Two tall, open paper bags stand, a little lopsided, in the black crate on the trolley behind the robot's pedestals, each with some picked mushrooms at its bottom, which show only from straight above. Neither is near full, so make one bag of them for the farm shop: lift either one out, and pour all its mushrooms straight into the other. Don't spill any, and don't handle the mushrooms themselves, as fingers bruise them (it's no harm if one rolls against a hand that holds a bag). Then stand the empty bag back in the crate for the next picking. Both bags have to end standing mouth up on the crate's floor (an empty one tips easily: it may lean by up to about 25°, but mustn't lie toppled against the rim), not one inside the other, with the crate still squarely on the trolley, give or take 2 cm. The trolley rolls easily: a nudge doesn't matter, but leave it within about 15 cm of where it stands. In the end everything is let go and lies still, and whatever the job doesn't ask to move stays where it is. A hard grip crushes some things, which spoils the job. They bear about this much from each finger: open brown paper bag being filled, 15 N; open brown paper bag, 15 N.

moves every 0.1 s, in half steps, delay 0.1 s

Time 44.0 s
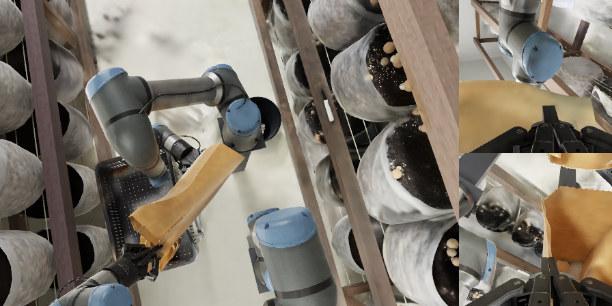C580 R456740220548579537423517562002 L488785277570461440570518570000

R506522499507498498498 L508504510505498495500
R504520499507498498498 L506504510505498495500
R504518499505498497498 L506502508
R502516499505498497498 L504502507503498497500
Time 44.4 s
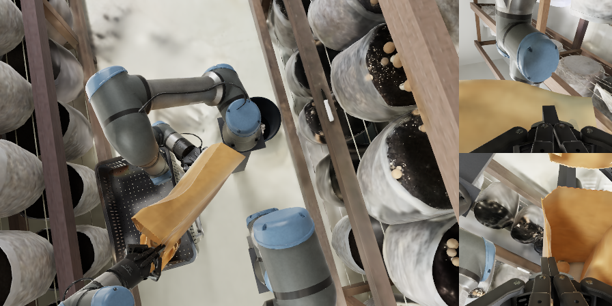C580 R457743219549577541423516562002 L489786279570461440569514571000

R504514501 L504502507
R502514500504500499498 L504502507503498497500
R504512501502498499498 L505502505
R502510500505498497498 L505502505502498499500
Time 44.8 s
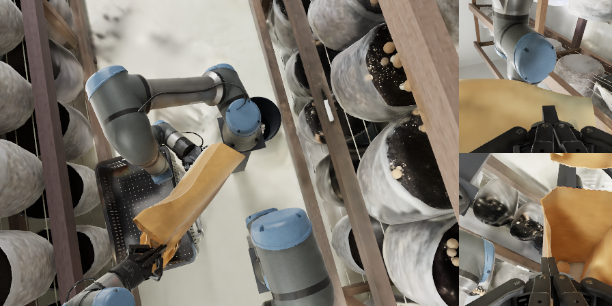C580 R457745219550576542423516562002 L490786280570461440569512572000

R502510500 L503502505
R502510500 L503500505502500499500
R502510499 L501500504502500499500
R502508499 L503500505
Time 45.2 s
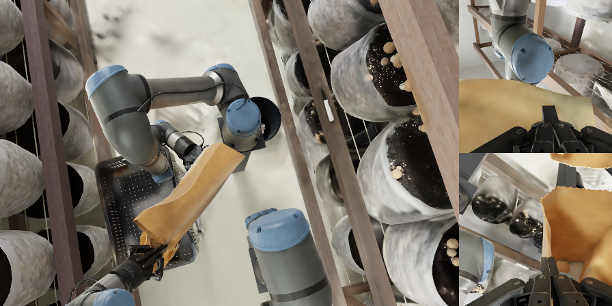C580 R458747219550575544423516561002 L490787281570461440568510572000

R502506500502500499498
R502506500 L503498503500500498500
R502506500 L501500502
R502506500502498499498 L503500503
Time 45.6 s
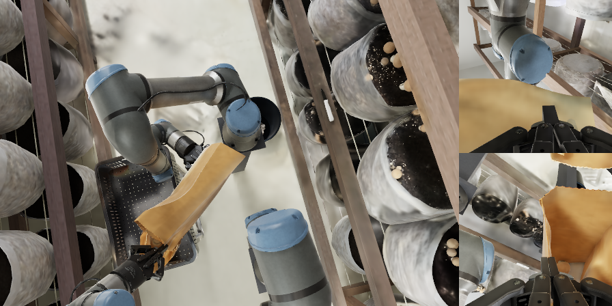C580 R458748219551574544423516562002 L491787281570461440568509573000

R502508500 L503500503502498499500
R502508500 L503500505
R502508500 L501500504
R502506500502500499498
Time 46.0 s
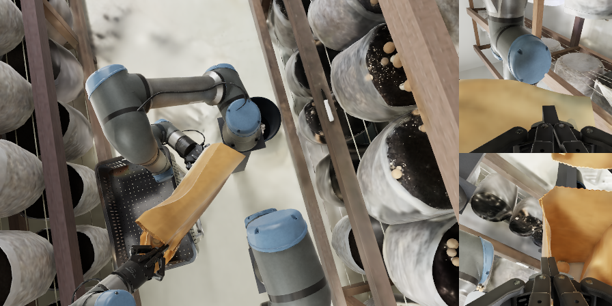C580 R458749219551573545423516561002 L491787282570461440567508573000

R502506500 L501500502500500498500
R502506500
R502504500
hold
